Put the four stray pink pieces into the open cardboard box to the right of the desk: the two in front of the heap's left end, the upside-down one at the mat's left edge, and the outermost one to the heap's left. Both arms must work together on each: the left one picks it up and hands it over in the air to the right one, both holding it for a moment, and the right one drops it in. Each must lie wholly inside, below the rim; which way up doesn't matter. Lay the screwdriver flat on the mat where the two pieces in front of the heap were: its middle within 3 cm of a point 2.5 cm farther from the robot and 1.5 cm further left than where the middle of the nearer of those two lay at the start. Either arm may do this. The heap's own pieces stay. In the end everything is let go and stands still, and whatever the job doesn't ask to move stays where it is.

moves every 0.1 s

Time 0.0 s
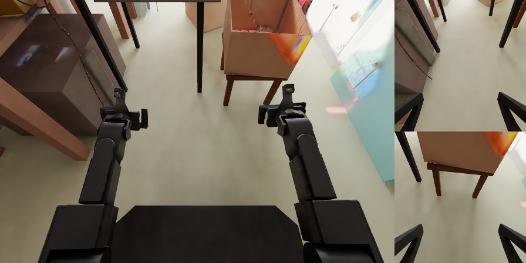C560 R570626350507552585599487500099e579605232 L438628347491552585599513502099e433605229

R496495495499498500460 L502494493499500499477 B500500498
R491491489497497501460 L503488487498499498477
R481477478495493502460 L509472471497498496487
R474472465493490502480 L513463457494497494500
R470464459494488501500 L517452452496497493500
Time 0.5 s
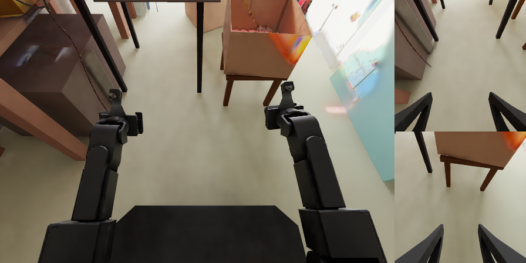C560 R563620340497562578599492511045e580605229 L441620334492563577600508504075e434605221

R468461459493488502500 L517447454497497493500
R467458461494488502500 L514452460498497494500
R468459462494488502500 L511459467500497495500
R473467467495489501500 L507473478500498497500
R478472473497491501500 L504483486500498498500
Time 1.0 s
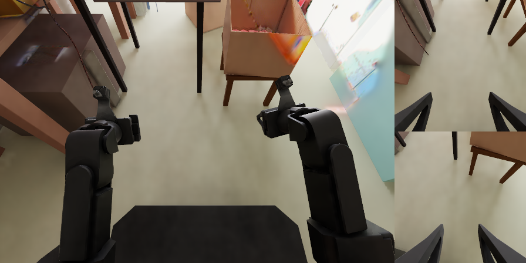C560 R549604323481573566595499530045e581605225 L447604318494568573600500508075e439606213

R485482480498494501500 L501492494
R490488487499496501500 L501496497
R494496492 L499499498
R497498496e507498500
R498499497e507498499
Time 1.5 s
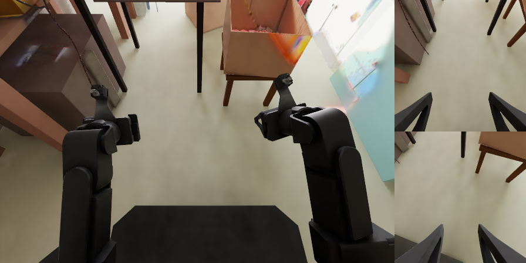C560 R545600319477574563594500534045e581605225 L447602317494568573600500508075e440606212

R499500497
R499499498
R499499498
R499500498
hold
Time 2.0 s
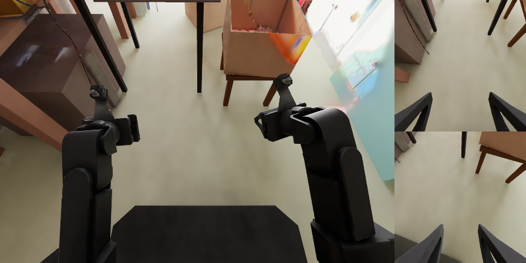C560 R545600318477574563594500534045e583604225 L447602316494568573600499509075e440606212

hold
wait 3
R500493500e499493500 L501493500e500493499
R500486500e499486500 L500486500e500486500
R500479500e499479500 L501479500e499479499
R500474501e499474500 L501474500e500473500
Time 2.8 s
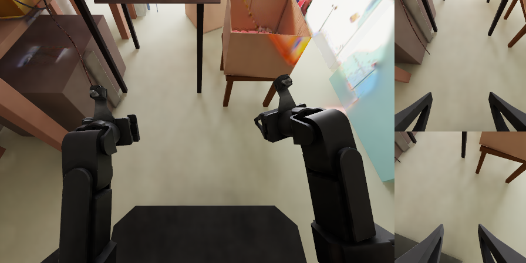C559 R545600320476574563594500535045e583605227 L446603318493568573600500510076e441607213

R500469501e499469500 L501469500e499469500
R500465500e499466500 L501466500e499465500
R500461501e499462500 L501462501e499461500
R500459503e499458499 L501459503e500457500
R500458504e499454498 L501458503e500453498
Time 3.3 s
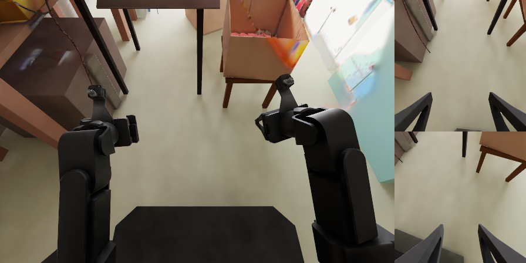C560 R543600320477576561594501534045e581606228 L445602318494570571600499509076e438608216

R500455506e499450498 L500456505e500449497
R500455505e498446495 L500455506e500445496
R500456505e498443492 L500456506e500441493
R500456505e497439489 L499456506e500437491
R500456505e496435486 L500455506e500433488
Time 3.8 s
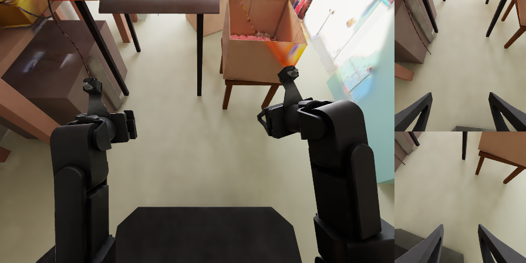C560 R546596319477575561594501534045e584607231 L447599317494570571600498509076e440609217

R500462505e495439483 L500462505e501436485
R499470504e495442480 L500469505503501501500e501438482
R500469503e495438478 L499470503e501434480
R500472503e495441479 L500473502e501437482
R501468503e495437479 L500468503e501433482
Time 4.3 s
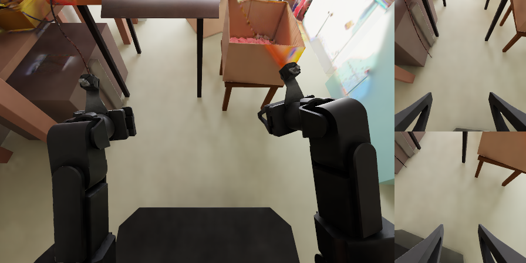C559 R544594320477575562594501534045e583606232 L446596319495568573600498509076e438609219

R501471503e495440478 L500472503e501436482
R500467503e495436478 L500467504e501432482
R500470503e494440478 L500472502e501435481
R500472504e494443478 L500474503e501438481
R501469504e494439478 L500471502e501434481
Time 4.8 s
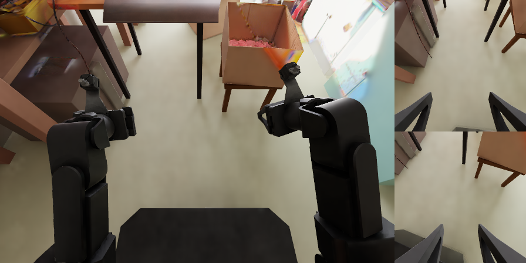C560 R546594316476575562594501535045e585606229 L448596314494568573599498510076e441609215

R501472503e494441479 L500473503e501437483
R501468503e494438478 L500468503e501433482
R501471503e494441478 L500472503e501436482
R501467504e494437478 L500467503e501432482
R501470504e494440478 L500472502e501435481
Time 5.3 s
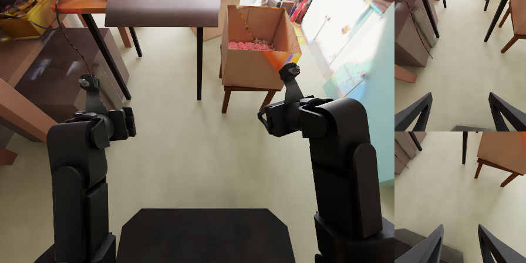C560 R548591317477575562594501534045e587603229 L451593316495569572600498509076e443606217

R501473504e494443478 L500474503e501438481
R501469504e494439478 L499471503e501434481
R501472503e494441479 L500473503e501437483
R501468504e494438479 L500469503e501433482
R501471503e494441478 L500473502e501436482
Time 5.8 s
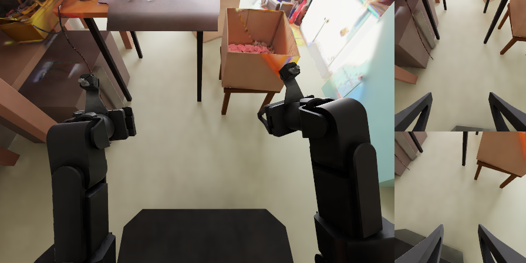C560 R550592318477575562594501534045e589603230 L452594317495568573600498509076e445606218

R501467504e494437478 L500468503e501432482
R501470504e494440478 L500472503e501435482
R501473504e494443478 L500474504e501438481
R501469504e494439478 L499471502e501434481
R501472503e494441479 L500473502e501437482
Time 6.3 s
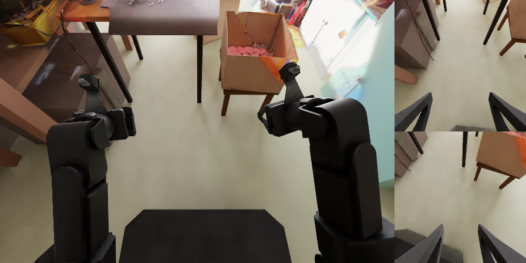C560 R545593318476575562594501535045e584605231 L447595317494568573599498510076e440608217

R501468504e494437479 L500469503e501433482
R501471503e494441478 L500473503e501436482
R501467504e494437478 L500468504e501432482
R501470504e494440478 L500472503e501435481
R501473504e494443478 L500475503e501438481
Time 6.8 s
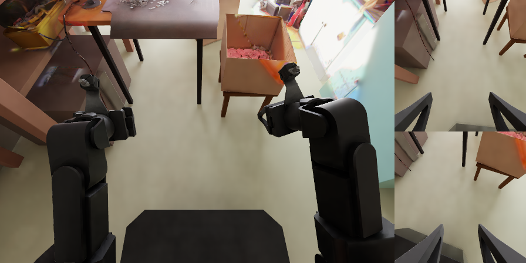C559 R544594318477575562594501534045e583606231 L446596317495568573600498509076e439609218

R501469504e494439478 L500471502e501434481
R501472503e494441479 L500473502e501437482
R501468504e494437479 L500469503e501433482
R501471503e494441478 L500473503e501436482
R501467504e494437478 L500468504e501432482
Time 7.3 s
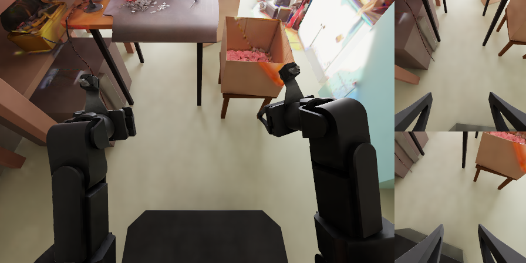C559 R548593316477575562594501534045e587605229 L450595316495568573600498509076e443608216

R501470504e494440478 L500472502e501435481
R501473504e494443478 L500475503e501438481
R501469504e494439478 L500471503e501434481
R501472503e494441479 L500473503e501437483
R501468503e494438479 L500469503e501433482
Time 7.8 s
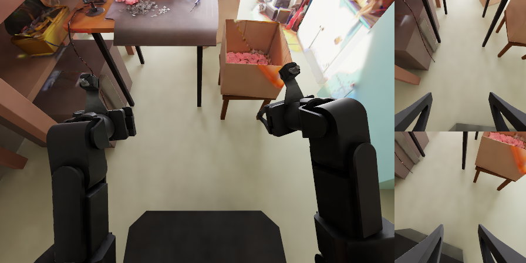C559 R544592320476575562593501536045e584604233 L446594318493568573599498511076e440607218

R502471503e494441478 L500473502e501436481
R501467504e494437478 L500468503e501432482
R501470504e494440478 L500472502e501435481
R501473504e494443478 L500475503e501438481
R501469504e494439478 L499471503e501434481
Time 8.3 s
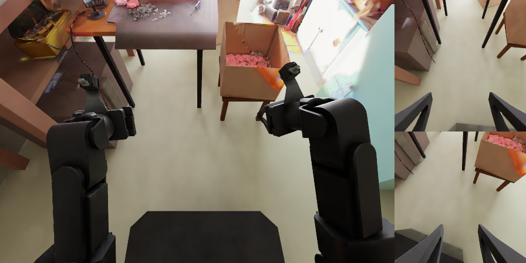C560 R544594318476574563594501535045e583606230 L446596316494568573600498510076e439609217

R501472503e494441479 L500473503e501437483
R501468503e494437479 L500469503e501433482
R501471503e494441478 L500473502e501436481
R501467504e494437478 L500468503e501432482
R501470504e494440478 L500472503e501435481
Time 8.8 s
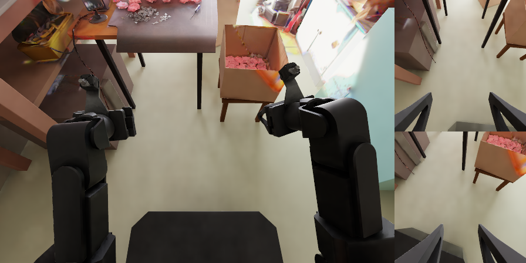C560 R544594315477575562594501535045e583605228 L446596314494569572599498510076e439608215

R501473504e494443478 L500475503e501438481
R501469504e494439478 L500472502e501434481
R501472503e494441479 L500473503e501437483
R501468504e494438479 L500469503e501433483
R501471503e494441478 L500473503e501436482
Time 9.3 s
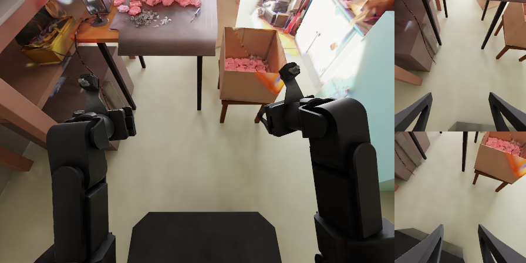C560 R544594318476575562593501536045e584606232 L446596315493568573599498511076e440609216

R501467504e494437478 L500469503e501432482
R501470504e494440478 L500472502e501435481
R501473504e494443478 L500475503e501438481
R501469504e494439478 L500471503e501434481
R501472503e494441479 L500473503e501437483
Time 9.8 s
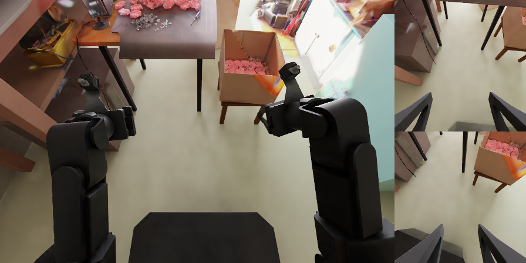C559 R540596319476575562594501535045e579608232 L442598317494568573599498510076e435610218

R501468503e494437479 L500469503e501433482
R501471503e494441478 L500473502e501436481
R501469504e494439478 L500471503e501434482
R501472503e494442478 L500474503e501437481
R501475504e494445478 L500476503e501440482
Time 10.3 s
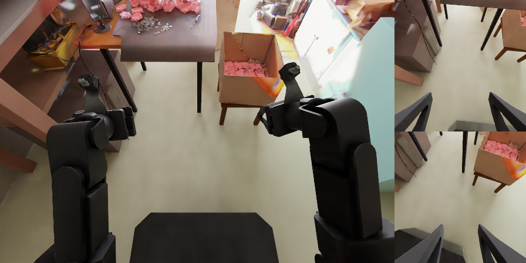C560 R545592318476574562593501535045e585604231 L447594316494568573599498510076e441607216

R501478503e494448478 L499480503e501443482
R501481503e494450480 L500482502e501446483
R501484501e494453480 L500486500e501449483
R502485501e495456481 L501487500e501452485
R501483501e495459483 L500485501e501456487
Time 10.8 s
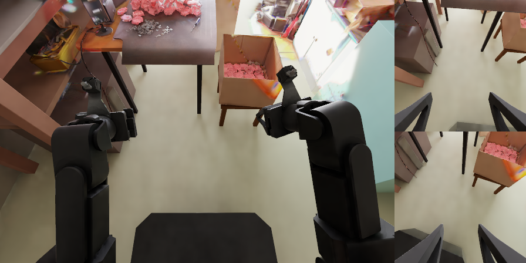C560 R544597319476574563593500536045e583606230 L446599317493567574599499510076e439609215

R501483501e495462485 L500484501e501459488
R500484500e495465486 L500484500e501462489
R499484500e496467488 L500484500e501465490
R500483500e498470491 L500484500e501468492
R500482500e498472493 L501483500e501471494
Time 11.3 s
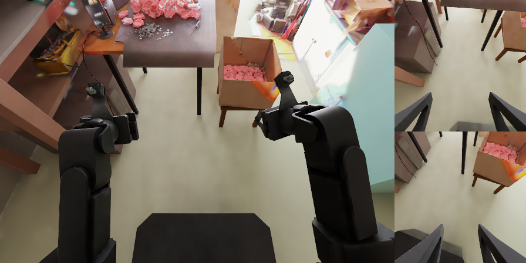C560 R548595320477574563594500535045e586601228 L449597318494568573600499509076e443603215

R500483500e499475494 L501483500e501474496
R500483500e499478496 L501483500e501478497
R499484500e499481498 L501484500e501481499
R499486500e500484498 L501485501e501484499
R499489500e500487498 L501488501e501487499
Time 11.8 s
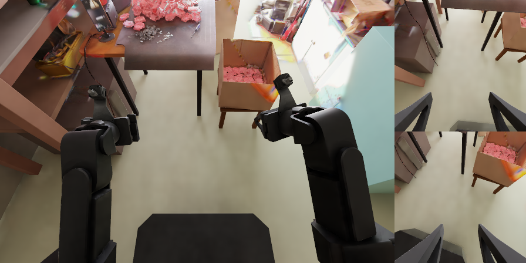C560 R544598321477574563594500534045e582603229 L446600320494568573600499509076e439605216

R499492500e500490498 L501491501e501490499
R499495500 L501494501
R499497501 L501496502
R499498501 L501497502
R499498501 L501497502
R499498501 L501497501
R499498501 L501498501
R499498501 L501498501
hold
B505501500
B510502499
B515503499
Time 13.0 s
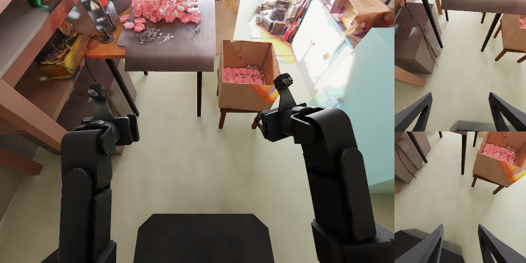C559 R544603323477574563594500535045e582608230 L445605321494568573600499509076e439610217

B519504499
B520504500
B520504500
B520504499
B520504499
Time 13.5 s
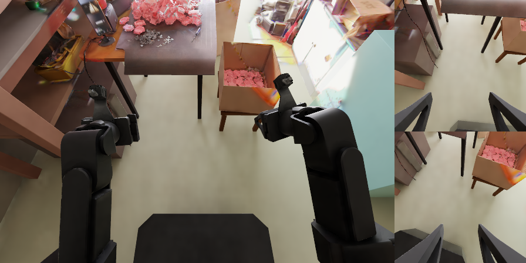C560 R544600321477574563594500534045e581605228 L445602320494568573600499508076e438607216

B520504499
B520505500
B520505500
B520505499
B520504499
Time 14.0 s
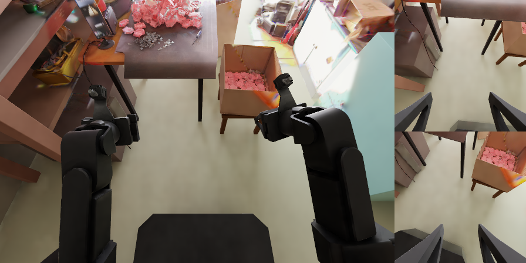C560 R548601318477574563594500534045e585606225 L449604316494568573600499509076e442608212

B521504499
B521504499
B521504500
B520504500
B520504500
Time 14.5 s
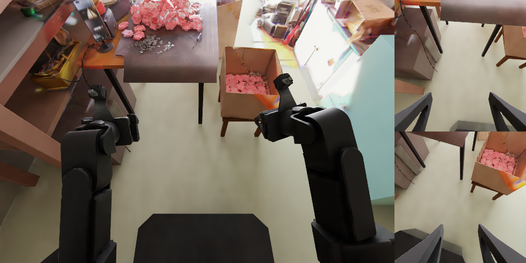C560 R545602321477574563594500535045e583607228 L446604319494568573600499510076e440609215

B520505499
B520505499
B520505499
B520504500
B520504500
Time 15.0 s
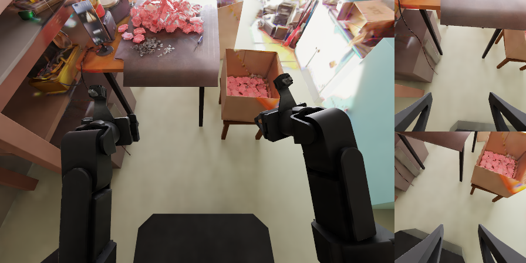C559 R548599319477574563594500534045e585604226 L450601318494568573600499508076e442606214

B520504500
B520504499
B520504499
B520504499
B520505499
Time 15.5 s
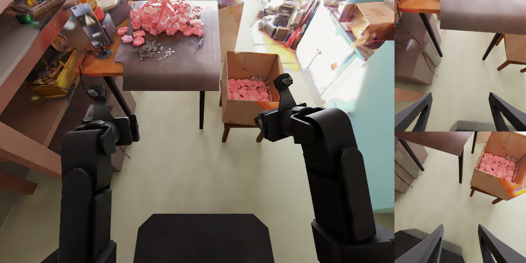C559 R543602321478574563594500533045e580606228 L445604321495568573600499508076e437608217

B520505500
B520505500
B521504499
B521504499
B521504499
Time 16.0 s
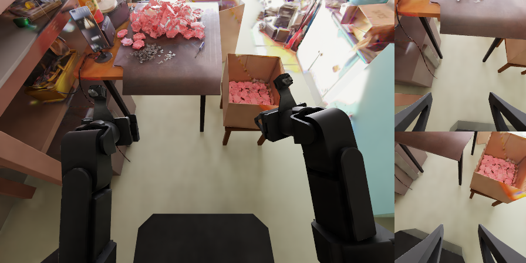C560 R546601319477574563594500534045e583606226 L448603318494568573600499508076e440608214

B520504500
B520504500
B520504499
B520505499
B520505500
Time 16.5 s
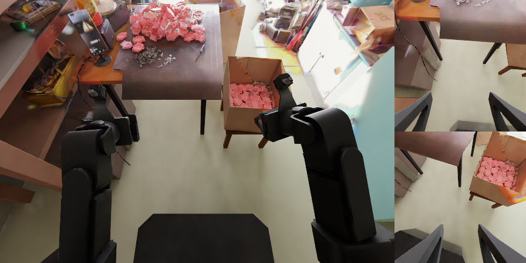C560 R545600319477574563594500535045e583605227 L446603317494568573600499509076e440607213

B520505500
B520504499
B520504499
B520504499
B520504500
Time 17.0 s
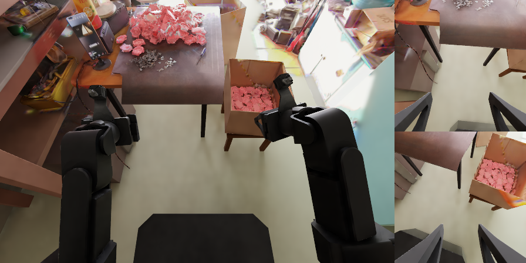C560 R544600319477574563594500534045e582605227 L446602318494568573600499509076e439607214

B520504500
B520504499
B520505499
B520505500
B521505500
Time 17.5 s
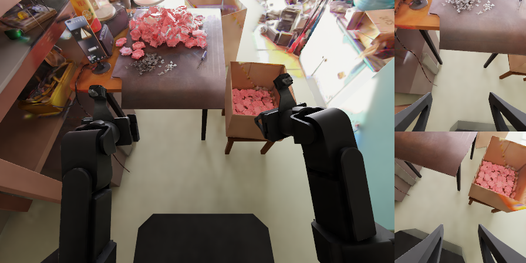C560 R546601317477574563594500534045e583606224 L448603317494568573600499508076e440608213

B521504499
B521504499
B520504499
B520504500
B520504500
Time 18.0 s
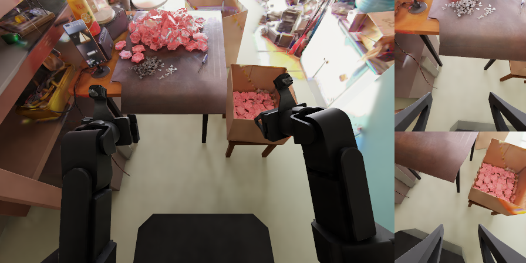C560 R544600320477574563594500534045e581605227 L446603319494568573600499509076e438607215

B520504499
B520505499
B520505500
B520505500
B520504500
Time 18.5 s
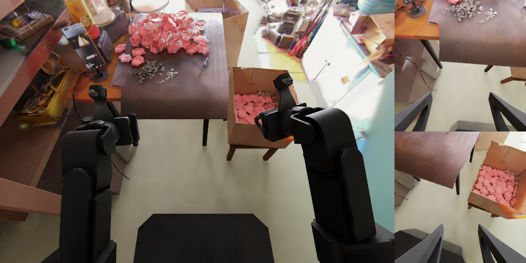C560 R546602320477574563594500534045e583607227 L447605319494568573600499508076e440609215

B520504499
B520504499
B520504499
B520504500
B520505500
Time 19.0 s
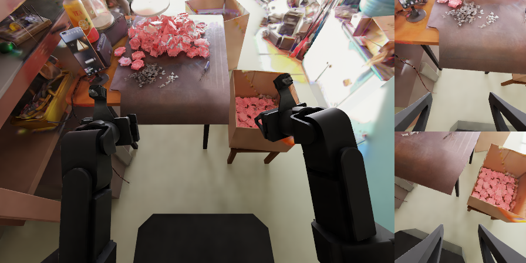C560 R546600320477574563594500535045e583605227 L447603318494568573600499509076e441607214

B520505499
B521505499
B521504499
B521504499
B520504500
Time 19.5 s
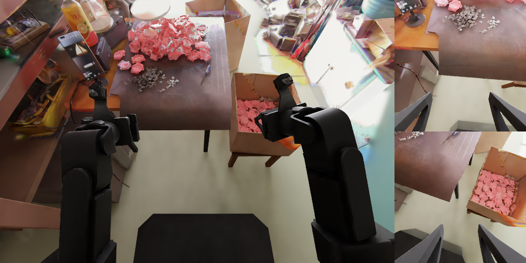C560 R544601320478574563594500533045e581606227 L446603320495568573600499508076e437608216

B520504500
B520504499
B520504499
B520505500
B520505500
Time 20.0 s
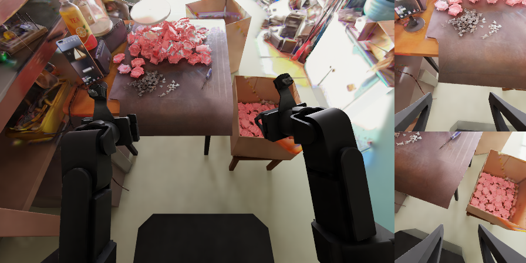C559 R545600322477574563594500534045e582605229 L446602321494568573600499508076e438607217

B520505499
B520504499
B520504499
B520504499
B520504499
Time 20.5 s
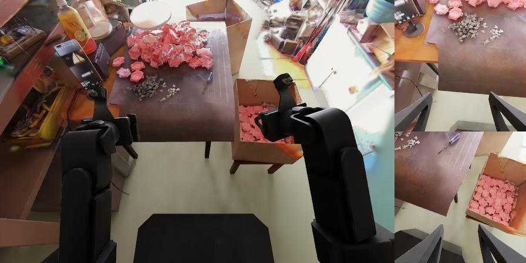C560 R547600316477574563594500534045e585605224 L448603315494568573600499509076e442607211

B520504500
B520504500
B520505499
B521505499
B521505500
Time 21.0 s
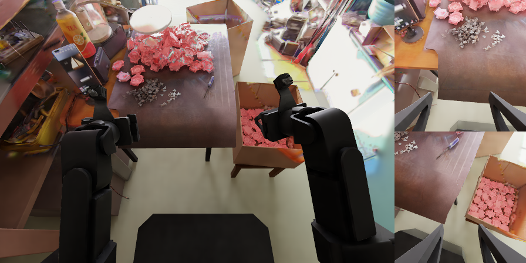C559 R543604320478574563594500533045e579608226 L444606320495568573600499508076e436610216

B521504500
B520504499
B520504499
B520504500
B520504500
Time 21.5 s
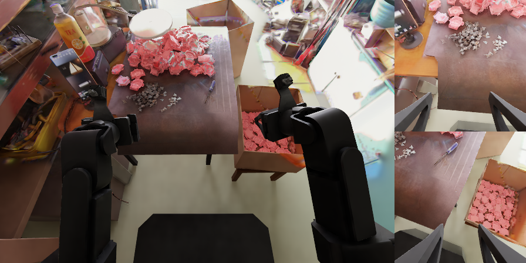C560 R545602320476574563594500535045e583607228 L446604318493568573600499510076e440609214

B520505500
B520505499
B520505499
B520504499
B520504500
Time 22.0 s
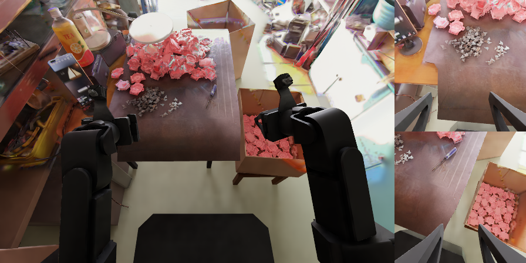C560 R545602320478574563594500533045e581607227 L446604320495568573600499508076e438609216

B520504500
B520504499
B520504499
B520504499
B520505499
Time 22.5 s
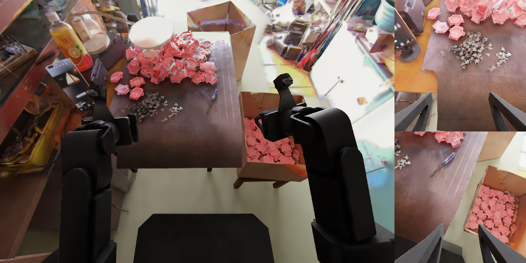C559 R547600322477574563594500534045e584605230 L449602322494568573600499508076e441607218

B520505500
B521505500
B521504499
B521504499
B516503500
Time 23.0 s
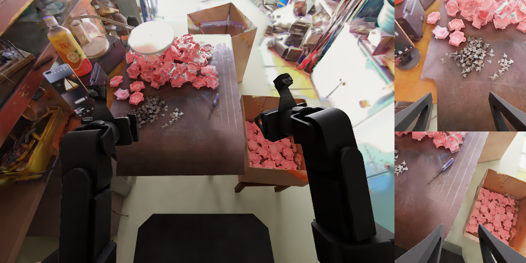C560 R548603321477574563594500534045e585608228 L450605321495568573600499508076e442610216

B510503500
B505502500
hold
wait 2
L499503507498498499500
L498506514497496499500
